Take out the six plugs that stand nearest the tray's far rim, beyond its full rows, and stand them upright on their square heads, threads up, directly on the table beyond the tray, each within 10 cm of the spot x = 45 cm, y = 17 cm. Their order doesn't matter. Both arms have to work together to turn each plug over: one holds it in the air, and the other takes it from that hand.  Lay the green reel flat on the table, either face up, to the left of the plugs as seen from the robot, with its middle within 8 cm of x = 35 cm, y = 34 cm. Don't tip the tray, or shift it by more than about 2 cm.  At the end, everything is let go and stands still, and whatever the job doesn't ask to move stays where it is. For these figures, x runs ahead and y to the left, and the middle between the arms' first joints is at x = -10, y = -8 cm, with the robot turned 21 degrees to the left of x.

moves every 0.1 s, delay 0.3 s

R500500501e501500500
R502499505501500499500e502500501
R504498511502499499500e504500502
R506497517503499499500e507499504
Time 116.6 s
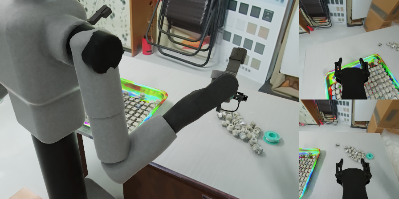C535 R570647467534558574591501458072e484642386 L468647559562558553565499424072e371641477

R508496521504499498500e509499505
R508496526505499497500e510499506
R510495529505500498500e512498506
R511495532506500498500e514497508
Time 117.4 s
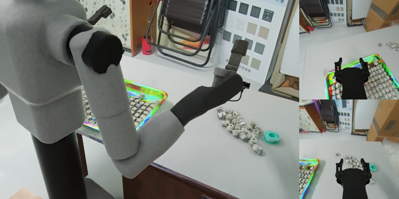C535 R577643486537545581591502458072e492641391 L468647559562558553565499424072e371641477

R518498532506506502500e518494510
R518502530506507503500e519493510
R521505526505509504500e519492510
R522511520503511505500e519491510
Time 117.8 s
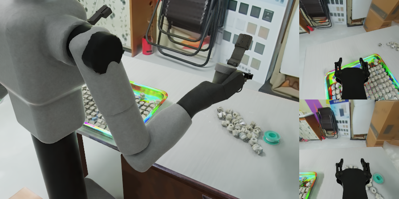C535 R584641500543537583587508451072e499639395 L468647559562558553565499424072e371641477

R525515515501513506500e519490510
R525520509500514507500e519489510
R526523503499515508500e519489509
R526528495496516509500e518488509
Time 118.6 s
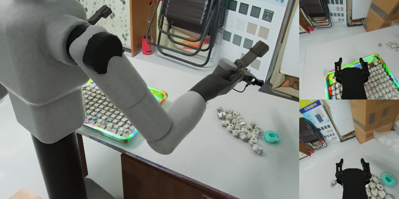C535 R605656507565546560556525421072e513631403 L468647559562558553565499424072e371641477

R518531464491519509500e514488506
R514528462491518508500e513488506
R511526460490517508500e512488505
R508522460490516507500e511489505
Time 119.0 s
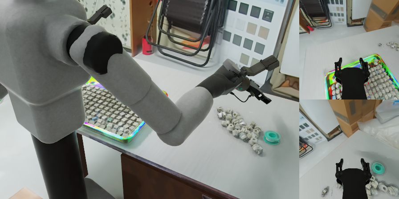C535 R613670495571561535528521406072e519626405 L468647559562558553565499424072e371641477

R506517461491515506500e509490504
R503514464492514506500e508491503
R502510469493512505500e507492502
R501507475494509504500e505494502
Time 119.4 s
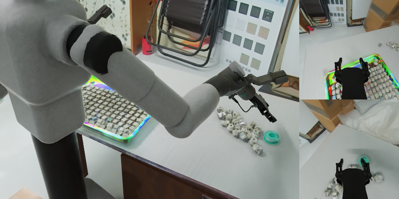C535 R616680478569572508502509400072e523622407 L468647559562558553565499424072e371641477

R501505481496506503500e504496500
R501502489498504501500e502498499
R501500494e501499499
hold
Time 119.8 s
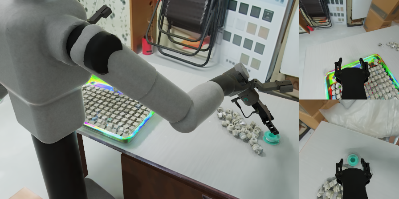C535 R616683468564577493488501401072e526620408 L468647559562558553565499424072e371641477

hold
hold
hold
R501508502
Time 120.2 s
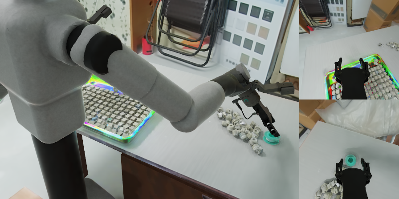C535 R616683466564577492486500401072e526619409 L468647559562558553565499424072e371641477

R501516504
R499520504
R500520503
R500518502
R499517501 Le494498505
R499511500 Le493497506
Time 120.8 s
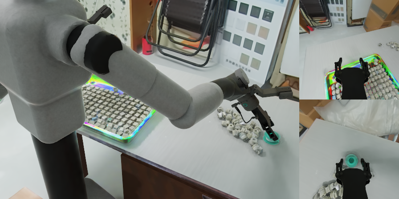C535 R617691468564577492486501401072e525619412 L468647559562558553565499424072e370641477

R499507500500499500500
R500503501500499500475
R500502500500500500475
R500501500500500500485
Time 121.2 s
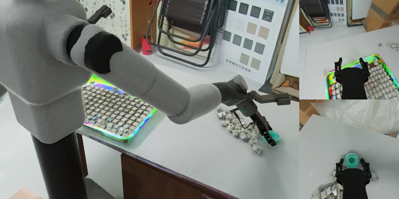C535 R617695468564577492487501401072e524619415 L468647559562558553565499424072e369641478

R500500501500499500492
R500500501500499500492
R500500501500500500492
R500492500 L507500498498502497500
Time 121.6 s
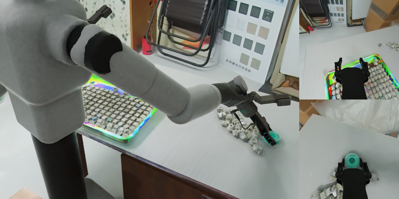C535 R617696468564577492487501401056e524619415 L468647559562558553565499424072e369641479

R500484501 L515501496496505494500
R499473502504499502490 L517500496495505493500
R497467502507498504490 L515500498495504493500
R500475501505499502490 L510499499497503496500e496497510
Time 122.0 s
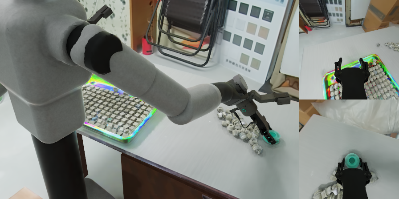C535 R617693468564577492487500401056e525619413 L471647557567556548562494422072e369640479

R493478507507498504490 L509499499498503496500e494496511
R484476512511496507490 L512499498498504495500
R490475510510497505490 L510501498497503496500
R484483513510498505490 L511500498497503496500
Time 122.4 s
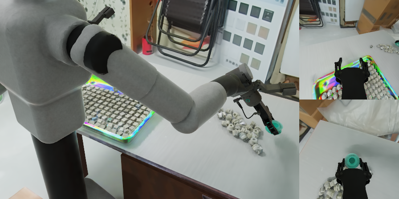C535 R614683470558581500489508401056e526619406 L476647556574553542557485419072e369640482

R476487519512497507490 L513499497496504495500
R478490516510497506490 L512499498497503495500e498497510
R479491516510497505490 L511499498497503495500e497497510
R474493519511497506490 L512501497497504496500
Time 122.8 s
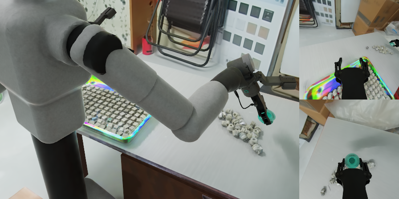C535 R606675476550585516492523403056e526621400 L481647555580550535551476417072e369639484

R478494517510497506490 L511500498497503496500
R477494518510497506490 L512499498497503495500
R473493521512497507490 L514499497496504494500
R475495519510497506490e497503492 L512500497496504495500
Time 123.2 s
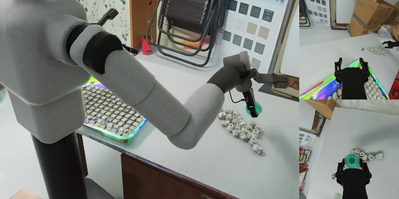C535 R597672483542586530494536407056e523624397 L486648554584546529545470416072e369639487

R477495517510497506490e498502491 L511500497497504496500
R475494519511497506490 L513499497497504495500
R477495517510497506490 L512499498497503495500
R476494518510497506490 L512500498497503495500
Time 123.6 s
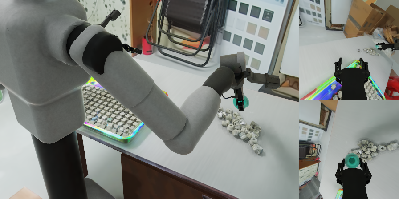C535 R586669491532583545493550413056e521626395 L491648552589540522538462415072e371639489

R474493520512497507490 L514499496496504495500
R476494519510497506490 L512499497496503496500
R477495517510497506490 L512499497497503495500
R473492521512497507490e493505497 L513499496497504494500
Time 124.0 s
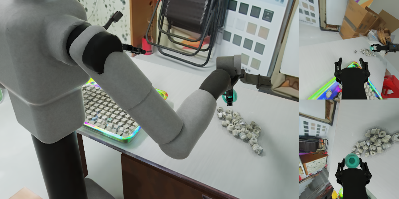C535 R576667499522577559492562422056e518628393 L496648551593535515530455416072e373639490

R476495517510497506490e494504498 L512500497497504495500
R476495517509497506490 L512499498496504495500
R472494520511497507490 L513499497496504495500
R476494519510497506490 L512499497497503496500
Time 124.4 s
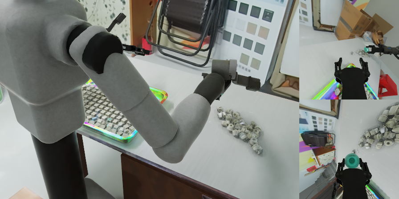C535 R566665507513569571489572432056e514631392 L500648549595528509522450416072e376639492

R476495517510497506490 L512499496497503495500
R474493520512497507490 L514499496496504494500
R476496517510497507490 L512500497496504496500
R477496517510497507490 L512499497497503495500
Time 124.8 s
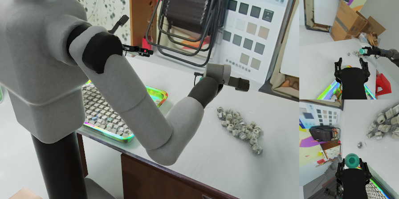C535 R556662515503558581485580443056e511633393 L505648548598522502514445418072e380639494

R475495519511497507490 L513499496497504494500
R476496517509497507490e482508511 L512501495496504496500
R476496517510497507490e481508513 L513500496496503495500
R478494517512498507490 L513499495496504494500
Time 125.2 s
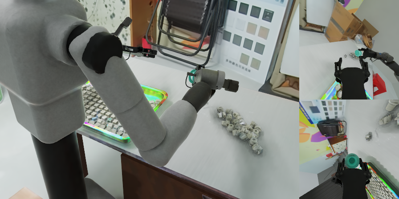C535 R545659523494544589479587455056e506636395 L510648546599514495505440420072e384638496

R481497513509498506490 L511501495497503496500
R484498511508497506490 L511501496497503496500
R486497511509497507490 L511501494497504495500
R488498510508497506490 L509501496497503496500
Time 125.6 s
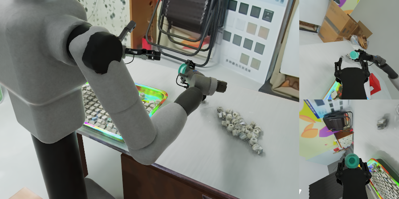C535 R536657529487530594472590467056e500638399 L514649545599508490498436424072e388638498

R492498507506498504490 L507500497498502497500
R494497505507498504490e494501509 L507500496498502496500
R494497505508498505490e494501510 L507500496497503496500
R497498504507499505490 L506501496497503497500
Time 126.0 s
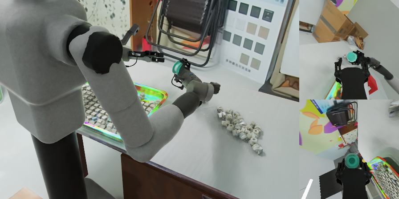C535 R531656533481518597466591476056e498639402 L518650543599501486490433426072e393637499

R497498503506499504490 L506499497498502497500
R498498503504499503490 L504499498
R498498503505498503490 L504499498498502496500
R497496503508498504490 L505499497496504494500
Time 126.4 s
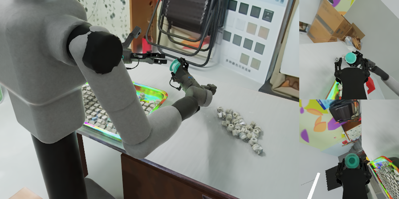C535 R528654534478507597461591485056e497639405 L520650541598496482484431429072e396636500

R497499503506499504490 L505501497496503496500
R498501502502499503490 L503500500
Re505498499 L502499500
Re505499498 L501497500
